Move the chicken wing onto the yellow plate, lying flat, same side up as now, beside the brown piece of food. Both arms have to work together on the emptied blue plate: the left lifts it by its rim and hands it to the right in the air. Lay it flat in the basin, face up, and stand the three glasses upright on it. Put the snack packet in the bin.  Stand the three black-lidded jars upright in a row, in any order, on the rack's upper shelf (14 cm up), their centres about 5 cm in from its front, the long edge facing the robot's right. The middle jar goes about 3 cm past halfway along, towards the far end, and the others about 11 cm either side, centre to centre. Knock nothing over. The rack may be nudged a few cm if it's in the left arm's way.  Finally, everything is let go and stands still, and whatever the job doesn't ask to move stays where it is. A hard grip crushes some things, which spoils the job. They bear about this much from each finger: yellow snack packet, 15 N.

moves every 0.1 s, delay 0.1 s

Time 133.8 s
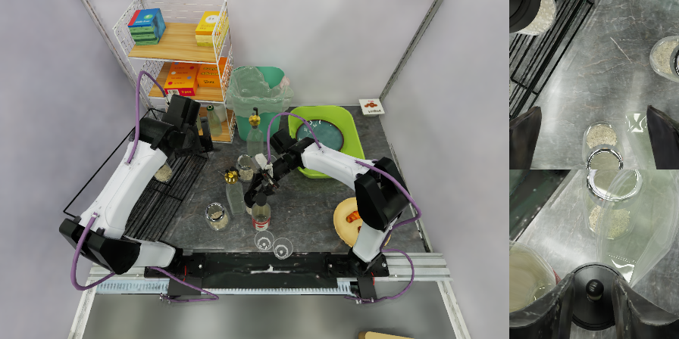C560 R492679328419537454451501587028 L448651359493578563598495517082

R499510501498500497500
R499510501498500498500
R499507501
R499502501
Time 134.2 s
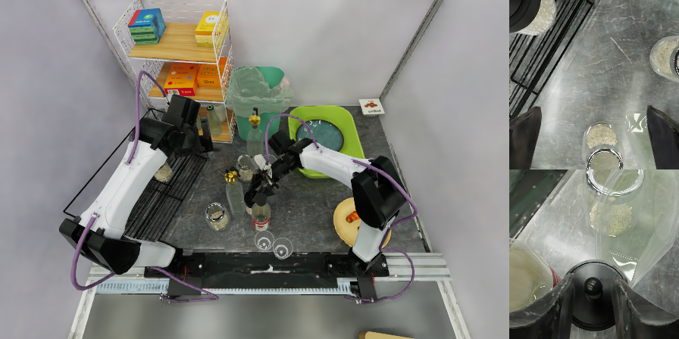C560 R492681328420538454451504587028 L448651359493578563598495517082

hold
hold
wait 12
R500499500501500500472
R500499500501500500472
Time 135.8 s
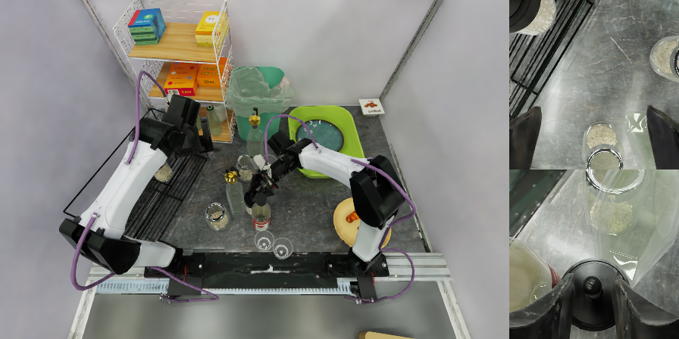C560 R492682328420538454452504587023 L448651359493578563598495517082

R500499500500500500484
R500499500500500500487
R500498500500500500487
R500499500500500500487
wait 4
R503489505501500501490
R507479511501499502490
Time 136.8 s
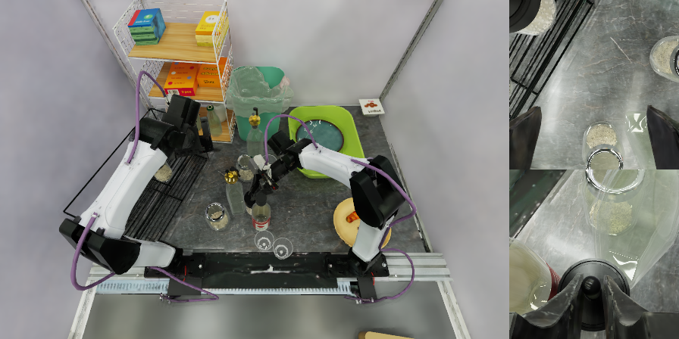C560 R492682328420538454452504587014 L448651359493578563598495517082

R510471516501500503490
R514470517500500505490
R524481517498503503490
R531490515496505503490
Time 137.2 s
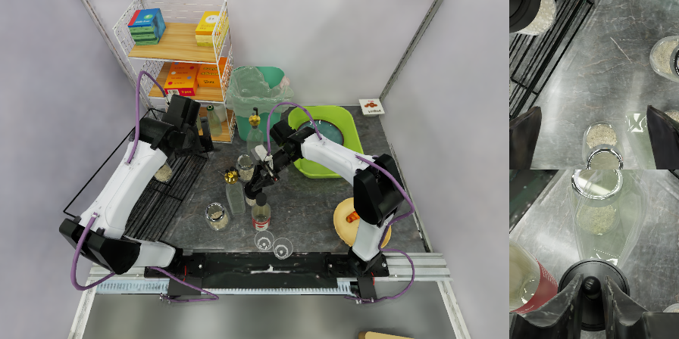C560 R494673335419539457453499588014 L448651359493578563598495517082

R537497516495506502490
R539499518496507503490
R534498516496506504490
R530498515497506505490
